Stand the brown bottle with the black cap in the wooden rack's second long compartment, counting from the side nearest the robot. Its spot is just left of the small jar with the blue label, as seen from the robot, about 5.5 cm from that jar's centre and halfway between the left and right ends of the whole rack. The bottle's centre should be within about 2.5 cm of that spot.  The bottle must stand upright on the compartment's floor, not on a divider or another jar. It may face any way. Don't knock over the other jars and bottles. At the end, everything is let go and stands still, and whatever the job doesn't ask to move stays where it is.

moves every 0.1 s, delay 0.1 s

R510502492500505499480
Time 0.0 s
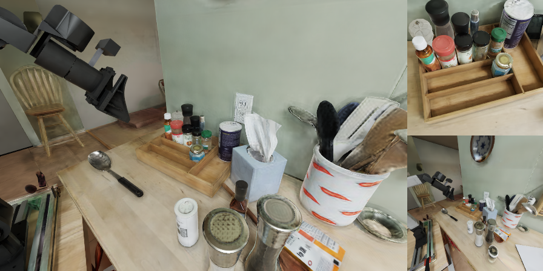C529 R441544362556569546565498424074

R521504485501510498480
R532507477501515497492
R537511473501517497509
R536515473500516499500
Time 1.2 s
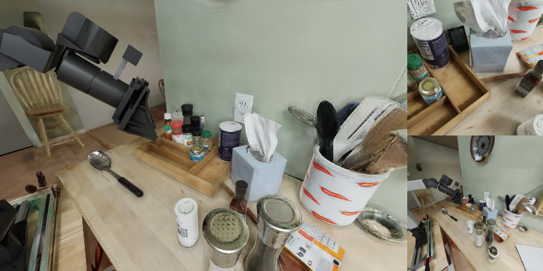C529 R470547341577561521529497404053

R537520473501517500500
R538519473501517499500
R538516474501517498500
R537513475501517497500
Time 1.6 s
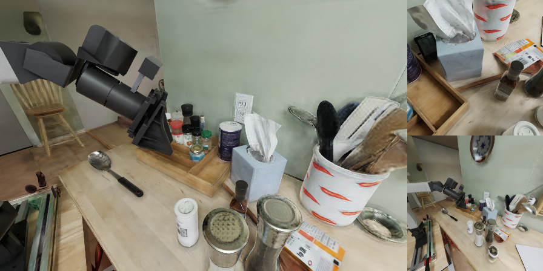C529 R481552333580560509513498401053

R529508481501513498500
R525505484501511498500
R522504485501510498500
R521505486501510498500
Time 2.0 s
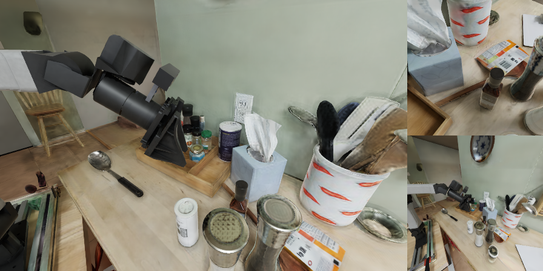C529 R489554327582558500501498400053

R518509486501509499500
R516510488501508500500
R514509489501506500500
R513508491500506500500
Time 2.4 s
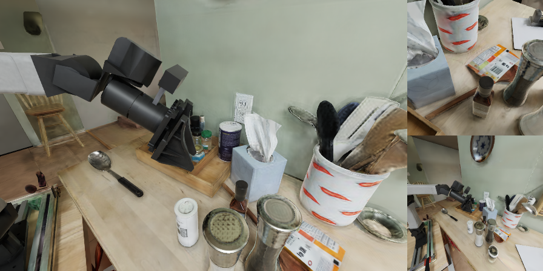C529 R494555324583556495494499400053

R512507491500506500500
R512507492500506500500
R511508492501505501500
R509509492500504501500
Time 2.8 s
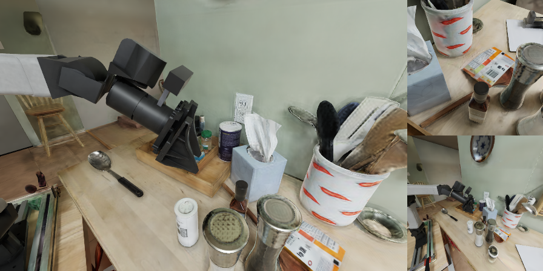C529 R496555323583555492491499400053

R506509494500504501500
R505509496500503502500
R504509497500502502500
R504509497
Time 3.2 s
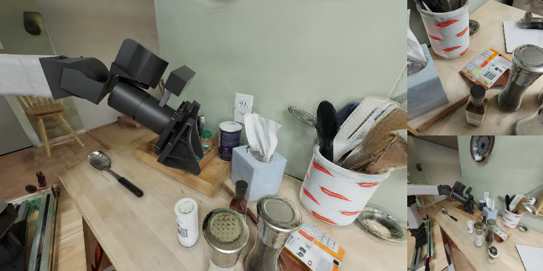C529 R497554322583555491489500401053

R503509497
R503508497
R502505497
R500502498
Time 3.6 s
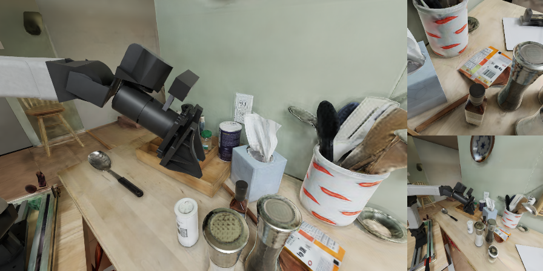C529 R498557321582556490488499401053

hold
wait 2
R512506499500502500500
R526513497
R530517497500503500500
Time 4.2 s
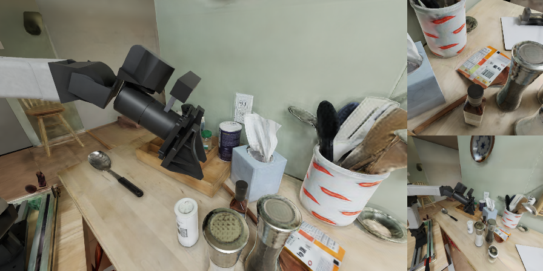C529 R500557321582556489487499401053

R533523495500504500500
R530522495500504500500
R531515496500503498500
R528511497501503498500
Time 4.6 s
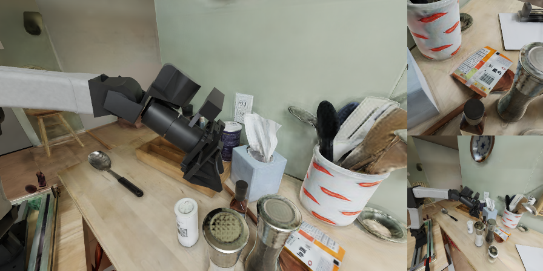C529 R510565319580558486483499401053

R520506498501502498500
R516505498500502498500
R513506498
R513507498500502499500
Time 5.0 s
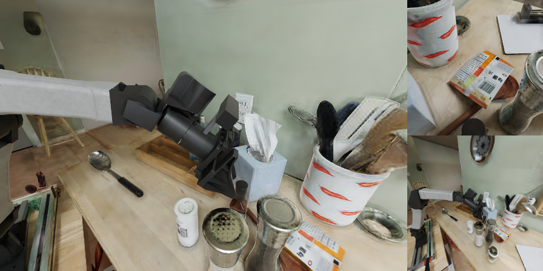C529 R516567318581557484481499402053

R512508498
R510508497500502500500
R509507498
R510507498500502500500
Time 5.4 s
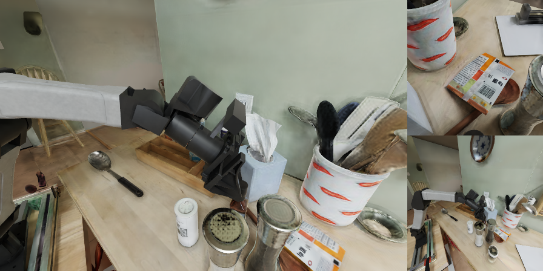C529 R519569317581556482479499402053

R509507499
R506507499
R503506499
R502504499
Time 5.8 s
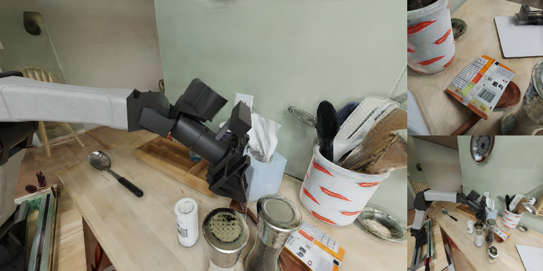C529 R521570317581556481478499402053

R501504499
R501504500
R501505500
R501505500
R501504500
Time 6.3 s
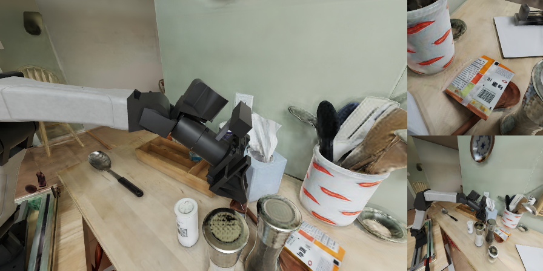C529 R522570317581556481478499403053

hold
hold
hold
hold
R500499500500501499460
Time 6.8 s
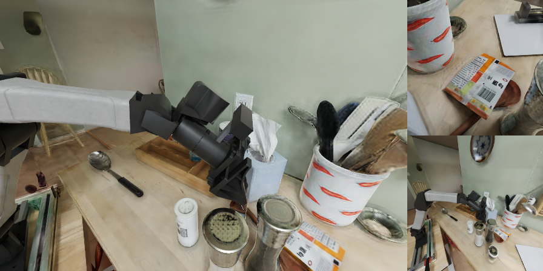C529 R522571317580557481478499403053

R500499500500501499460
R500499500500500499460
R499500500500500500478
R499500500500500500478
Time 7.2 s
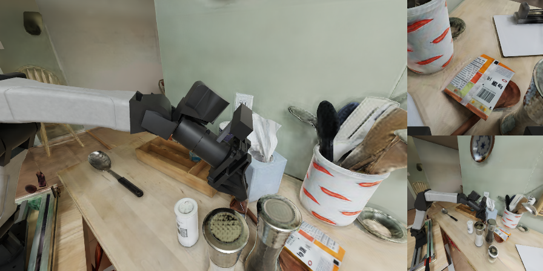C529 R522571317580556481477499403023

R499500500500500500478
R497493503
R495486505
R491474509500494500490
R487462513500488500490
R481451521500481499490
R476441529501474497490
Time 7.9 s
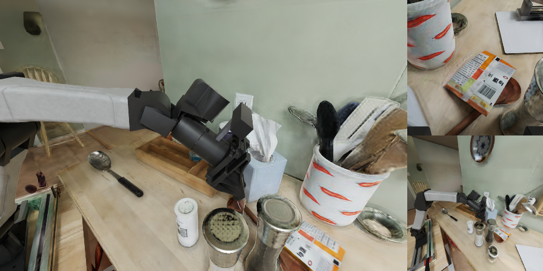C529 R520571318579559484481499402023

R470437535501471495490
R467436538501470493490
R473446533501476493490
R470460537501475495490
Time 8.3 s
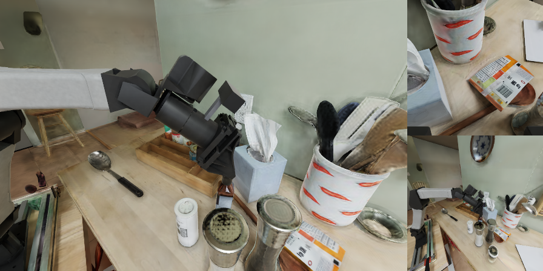C529 R514559324581559501502500400021

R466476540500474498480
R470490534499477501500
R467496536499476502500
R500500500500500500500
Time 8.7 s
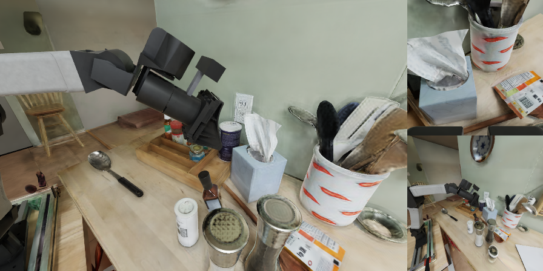C529 R508551333582555518521501402000

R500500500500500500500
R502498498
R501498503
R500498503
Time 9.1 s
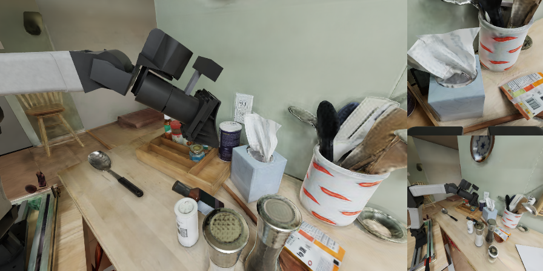C529 R507551335581555521524501403000

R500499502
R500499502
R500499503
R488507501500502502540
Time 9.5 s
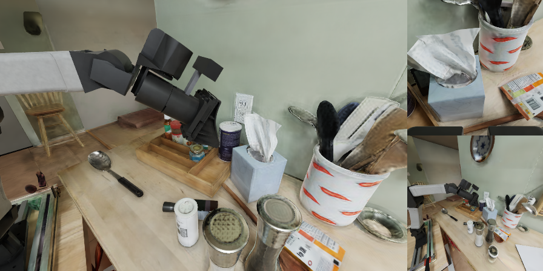C529 R507551335581554521524500403000

R477515499500504504540
R465524496499507506540
R456522496499508506521
R456515498500508503500
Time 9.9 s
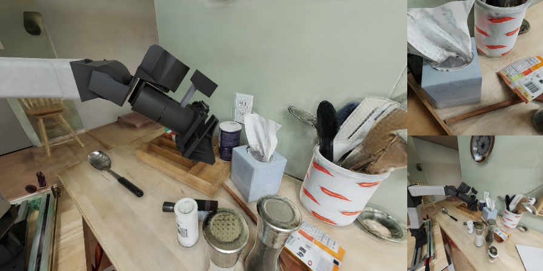C529 R501559333578560516520501402047

R469503499501506500500
R471504497501507500500
R469509496501508501500
R460519496500509503500
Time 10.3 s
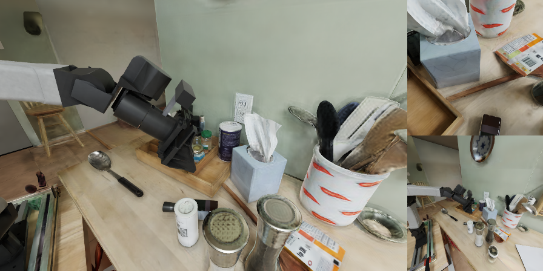C529 R491564333577563511513501401049

R467514498500507503500
R469512497500507502500
R467513495500508502500
R460519494500508503500
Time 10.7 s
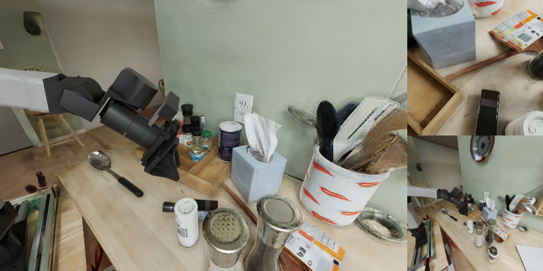C529 R482570332575566505507501400049

R467515496500507503500
R472512496500506502500
R476510496500506502500
R474511496500505502500
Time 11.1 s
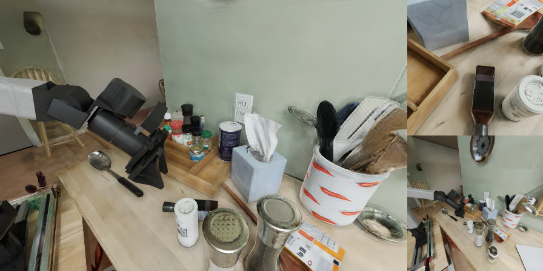C529 R473575331572569500500500400049

R477510497500504502500
R479509497500504502500
R482507497500503502500
R483507497500503502500
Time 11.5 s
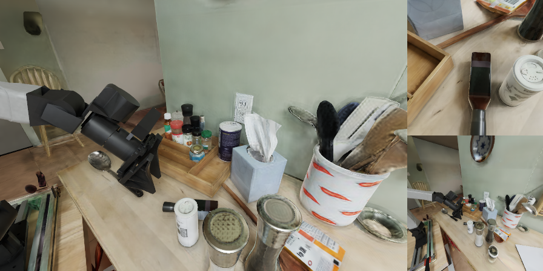C529 R468578330571570498496500400049

R482507497
R482507497
R482507498499502502500
R485505498
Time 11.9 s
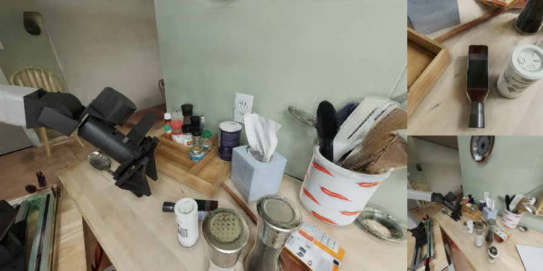C529 R466580330570571496494501400049

R487504499
R488504497
R489503497
R489503498
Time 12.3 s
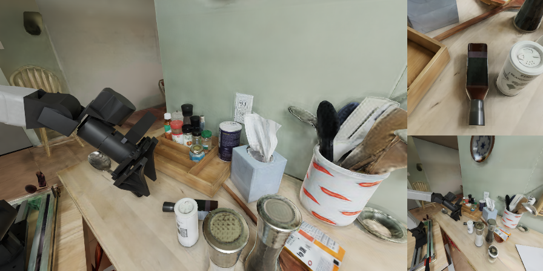C529 R465580330570571495493501400049

R489503498
R490503498
R493503498
R496503498
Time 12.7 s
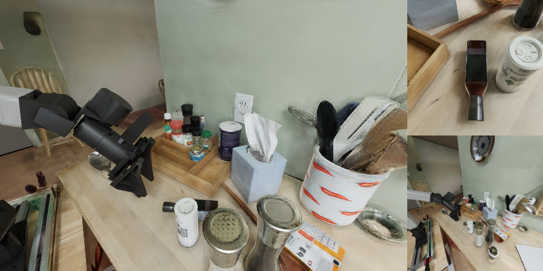C529 R463580330570571495493500400049

R498502499
hold
hold
hold
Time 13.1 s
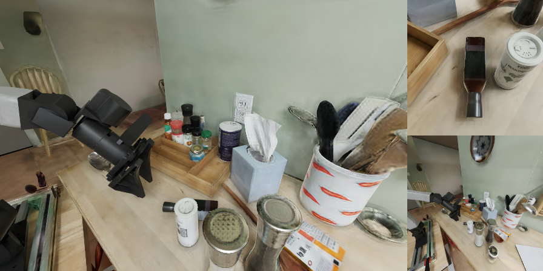C529 R462581329569572495493500400049

hold
R510511500
R521522499
R525525499
R530529500
R531524500
